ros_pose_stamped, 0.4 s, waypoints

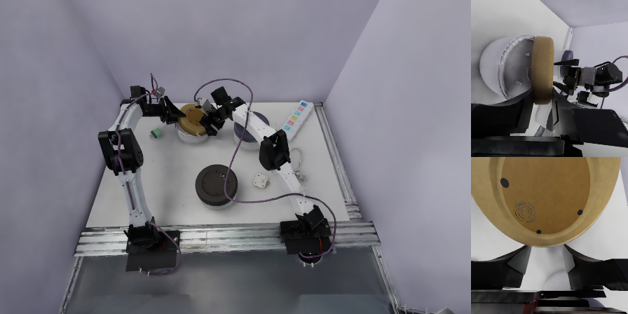R 498 63 78, 27 61 -74, 91 -41 -1, 70. L 527 197 138, 34 -84 -42, -6 -47 88, 36. Camera -135 6 857, 51 -5 -86, -8 -100 2
right_pose: {position: {x: 0.4982, y: 0.0627, z: 0.0775}, orientation: {x: -0.784, y: -0.506, z: -0.299, w: 0.199}}
right_gripper: {position: 0.0698}
left_pose: {position: {x: 0.5275, y: 0.1974, z: 0.1381}, orientation: {x: 0.841, y: 0.062, z: 0.163, w: 0.512}}
left_gripper: {position: 0.0360}

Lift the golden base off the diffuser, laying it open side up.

right_pose: {position: {x: 0.4981, y: 0.0607, z: 0.0825}, orientation: {x: -0.784, y: -0.503, z: -0.304, w: 0.199}}
right_gripper: {position: 0.0690}
left_pose: {position: {x: 0.5266, y: 0.1970, z: 0.1374}, orientation: {x: 0.840, y: 0.063, z: 0.161, w: 0.513}}
left_gripper: {position: 0.0000}
